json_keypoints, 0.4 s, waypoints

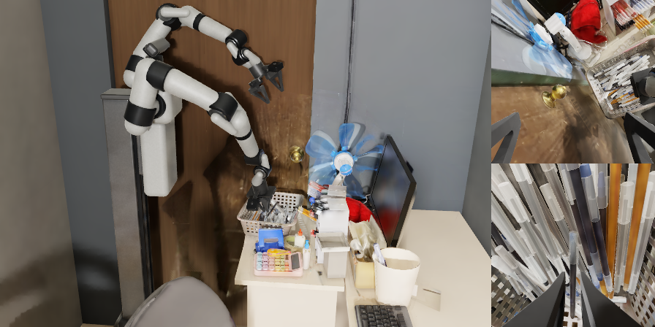R 380 53 59, 21 21 -96, -94 30 -14, 12. L 399 144 492, 56 -1 -83, -52 -78 -34, 89. Camera 497 -1751 909, -10 93 -34, 99 11 0
{"right": {"points": [355.1, 28.4, 173.3, 395.4, 48.5, 60.9, 364.8, 58.3, 56.4]}, "left": {"points": [331.3, 145.8, 591.8, 370.2, 101.5, 473.8, 427.2, 187.0, 511.1]}}

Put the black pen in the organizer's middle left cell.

{"right": {"points": [355.9, 28.2, 159.5, 396.5, 47.8, 47.1, 366.2, 57.8, 42.6]}, "left": {"points": [331.3, 145.8, 591.8, 370.2, 101.5, 473.9, 427.1, 187.0, 511.2]}}
